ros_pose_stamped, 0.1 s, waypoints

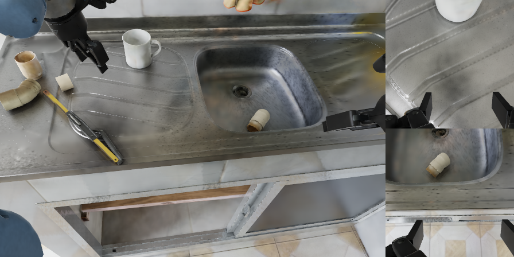R 371 -388 252, 48 2 -87, -1 -100 -3, 87. L 674 140 194, 15 -18 -97, -69 -72 3, 71. Camera 90 1 663, 59 -15 -79, -15 -99 7
right_pose: {position: {x: 0.3708, y: -0.3877, z: 0.2522}, orientation: {x: -0.968, y: 0.007, z: -0.250, w: 0.013}}
right_gripper: {position: 0.0874}
left_pose: {position: {x: 0.6744, y: 0.1396, z: 0.1938}, orientation: {x: 0.922, y: -0.369, z: 0.103, w: 0.059}}
left_gripper: {position: 0.0709}

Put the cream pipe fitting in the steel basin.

left_pose: {position: {x: 0.6514, y: 0.2779, z: 0.1925}, orientation: {x: 0.920, y: -0.370, z: 0.105, w: 0.079}}
left_gripper: {position: 0.0707}
